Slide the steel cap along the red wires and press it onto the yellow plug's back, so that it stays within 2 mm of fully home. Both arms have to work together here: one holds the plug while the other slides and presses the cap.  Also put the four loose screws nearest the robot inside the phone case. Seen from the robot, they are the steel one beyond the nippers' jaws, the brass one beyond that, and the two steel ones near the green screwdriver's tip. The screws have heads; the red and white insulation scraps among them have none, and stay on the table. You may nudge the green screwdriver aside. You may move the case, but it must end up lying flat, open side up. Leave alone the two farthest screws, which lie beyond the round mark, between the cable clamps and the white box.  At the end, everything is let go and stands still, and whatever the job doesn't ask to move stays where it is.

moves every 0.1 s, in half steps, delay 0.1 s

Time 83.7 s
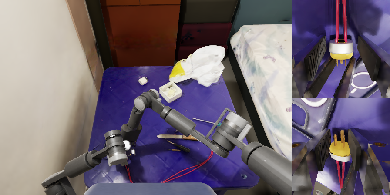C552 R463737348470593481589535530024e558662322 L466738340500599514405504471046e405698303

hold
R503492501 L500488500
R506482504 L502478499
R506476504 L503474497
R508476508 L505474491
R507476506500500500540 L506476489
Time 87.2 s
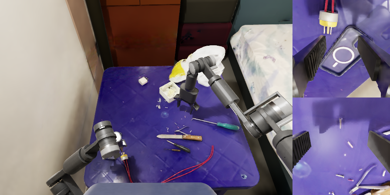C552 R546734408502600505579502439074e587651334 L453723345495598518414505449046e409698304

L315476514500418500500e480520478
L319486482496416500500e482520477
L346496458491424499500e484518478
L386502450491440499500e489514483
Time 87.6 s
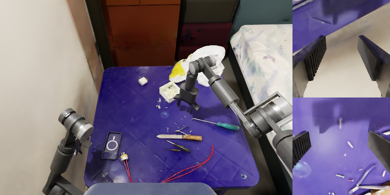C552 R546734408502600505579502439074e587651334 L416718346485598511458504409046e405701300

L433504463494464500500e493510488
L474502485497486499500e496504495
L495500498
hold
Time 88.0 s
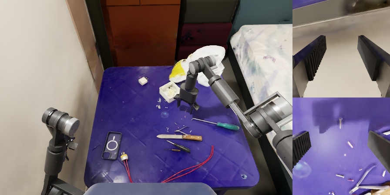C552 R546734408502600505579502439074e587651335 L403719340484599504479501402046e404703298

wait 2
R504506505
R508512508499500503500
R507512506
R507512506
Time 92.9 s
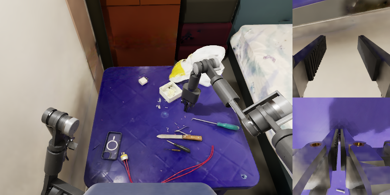C552 R549739412499600505578504438003e586649335 L403719340484599504480501402046e404703298

hold
hold
R500490500
R500480500
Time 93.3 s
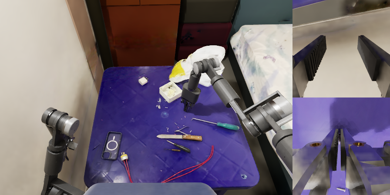C552 R549738412499600505579504438003e586649335 L403719340484599504480501402046e404703298

R501476502
R501476502
R501476502
R501476502
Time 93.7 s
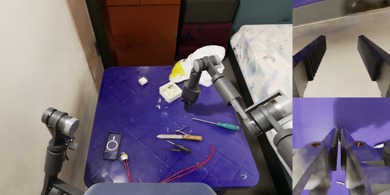C552 R549734411499600505579504438003e587648335 L403719340484599504480501402046e404703298

R501476502
R501476502
R503486501
R501494502
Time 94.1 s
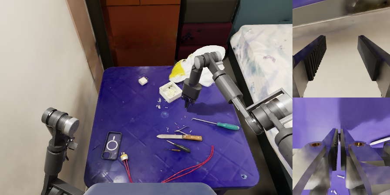C552 R549730411499600505579504438003e588647336 L403719340484599504480501402046e404703298

hold
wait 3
R477502501504494500497e495504498
R410508503514480503497e477516492
R320514490525464507497e453530485
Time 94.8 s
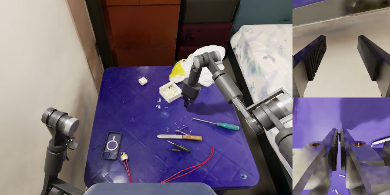C552 R545729413498600508581506441003e587647335 L403719340484599504480501402046e404703298

R237516451530448514497e434540478
R185512393530436520497e428544472
R307508416516460513497e457526481
R314504382511460517497e459524480
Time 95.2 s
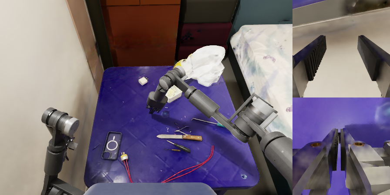C552 R495731401482595524594524475003e575654331 L403719340484599504480501402046e404703298

R266498329514448524497e452528474
R342500366508462514498e462520481
R392498387503472512497e472514486
R409494401501478513497e480510489
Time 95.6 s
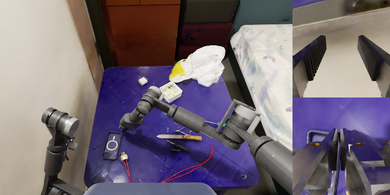C552 R460730375463590524593537503003e568658328 L403719340484599504480501402046e404703298

R448498437500486506497e486506493
R490502487
hold
hold
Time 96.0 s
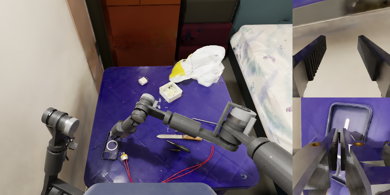C552 R451729365457588521591541510003e565659326 L403719340484599504480501402046e404703298

hold
R500510500
R500518500
R500520500
R500518500
R499520498
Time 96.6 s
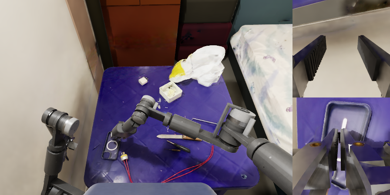C552 R451733365457588521591541510003e565661326 L403719340484599504480501402046e404703298

R499520498
R502512499
R502504499500500500514
R500500500500500500513
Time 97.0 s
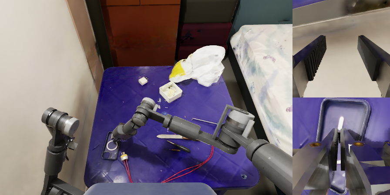C552 R451735365458588521591541510004e565662325 L403719340484599504480501402046e404703298

R500500500500500500512
hold
hold
hold
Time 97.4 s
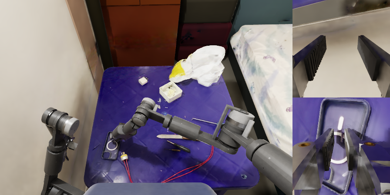C552 R451736365458588521591541510015e565662325 L403719340484599504480501402046e404703298

hold
R500490500
R499478498
R498474501
R499474503
R499474503
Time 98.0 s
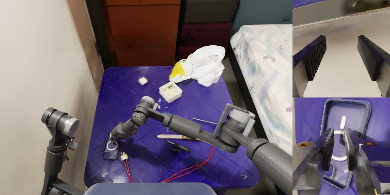C552 R451732365458588521591541510015e565660326 L403719340484599504480501402046e404703298

R499472503
R501484502
R501494502
hold
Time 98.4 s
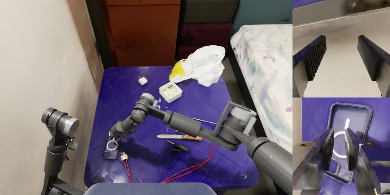C552 R451729365458588521591541511015e566659327 L403719340484599504480501402046e404703298

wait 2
R519502514499506498500e507502501
R575506549492520492500e526508504
R648512590485536485500e550514510
R714516614480550478500e573516513
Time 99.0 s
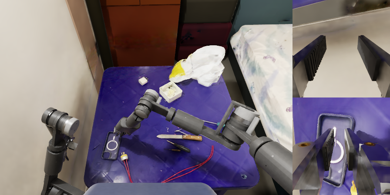C552 R462729372464591521593537500015e570659328 L403719340484599504480501402046e404703298

R763514611475560476500e587518511
R789508590470564476500e597518509
R789502559469564478500e597514505
R761494528473560483500e590512502
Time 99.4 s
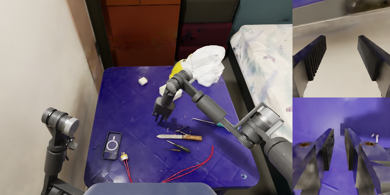C552 R516731391489599513588515456015e585662330 L403719340484599504480501402046e404703298

R705490508478548488500e573508498
R625494498486528493500e545502499
R548498500495510498500e519500499
R511500500
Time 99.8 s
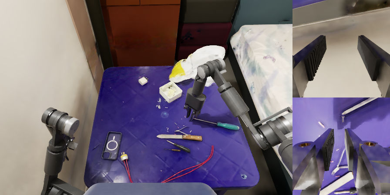C552 R552730393500600501573501431015e598664330 L403719340484599504480501402046e404703298

hold
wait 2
R503514503500506500500e499504498
R511542511500514500500e500514494
R515548509500514500500e499516492
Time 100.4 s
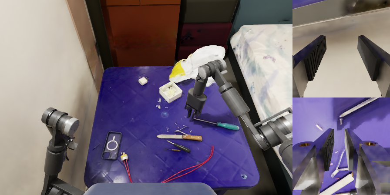C552 R553732394500600501570501429015e599664329 L403719340484599504480501402046e404703298

R509526501498506501500e498508496
R502506499
hold
hold
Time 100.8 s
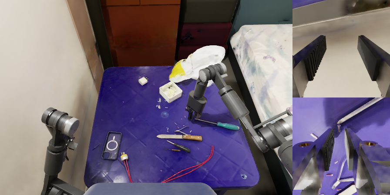C552 R554737394499600500567500426015e599666329 L403719340484599504480501402046e404703298

hold
R500506500
R498512501
R499510503
R500508500
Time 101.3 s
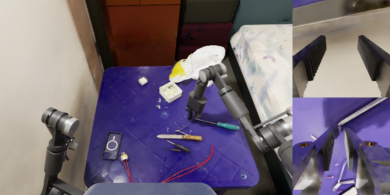C552 R554738395499600500567501426015e599667328 L403719340484599504480501402046e404703298

R499508498
R499508498
R500504500
hold
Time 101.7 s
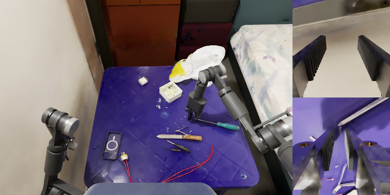C552 R554739395499600500567501426015e598667328 L403719340484599504480501402046e404703298

R500498500
R500496500
R500498500499500498485
R500498500500500500485
R498500501500500500493
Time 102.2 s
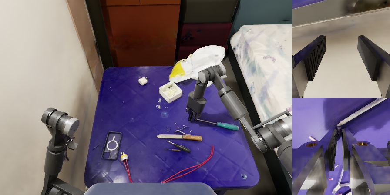C552 R554739395500600500567500426004e598667328 L403719340484599504480501402046e404703298

hold
hold
hold
R500490500
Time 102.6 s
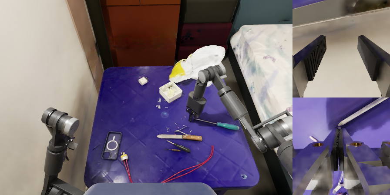C552 R554739395500600500567500426001e598667328 L403719340484599504480501402046e404703298

R500480500
R500476500
R501476502
R501476502
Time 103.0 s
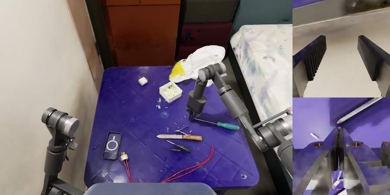C552 R554736394500600499567499426001e598666329 L403719340484599504480501402046e404703298

R500476500
R499474503
R499474503
R501484502
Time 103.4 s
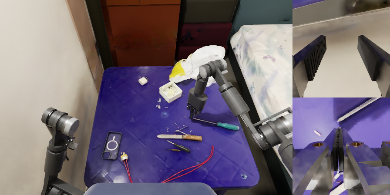C552 R554731394500600499567499426001e598664330 L403719340484599504480501402046e404703298

R501494502
hold
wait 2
R484502502503496501500e497502499
R437508509509480505500e480502500
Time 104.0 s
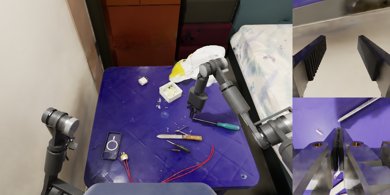C552 R554730395500600500568500426001e597663330 L403719340484599504480501402046e404703298

R376514510516458508500e461502499
R320514504524440512500e443500498
R277510489528428514500e429496497
R250502468531422517500e422492496
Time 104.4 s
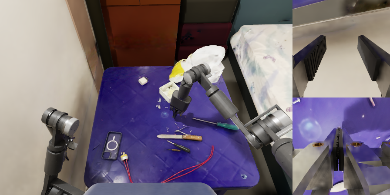C552 R525732397490599513588515454001e589663330 L403719340484599504480501402046e404703298

R240494444534420518500e421490492
R249488423533422517500e420488490
R273484408532428515500e426488488
R311482405528440514500e439488489
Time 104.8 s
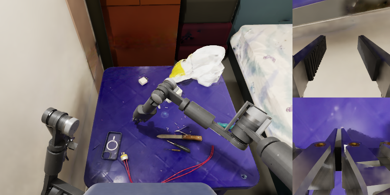C552 R472730385465591524594532514000e574661328 L403719340484599504480501402046e404703298

R361484417520456511500e455490491
R419490447511474506500e471494493
R469496478505490502500e488498496
R494500496
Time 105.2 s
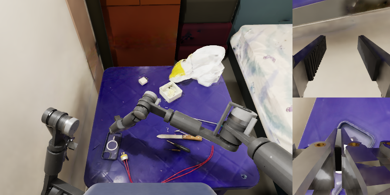C552 R448727371452585523583535543000e566659326 L403719340484599504480501402046e404703298

hold
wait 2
R500510500
R500518500
R500522500
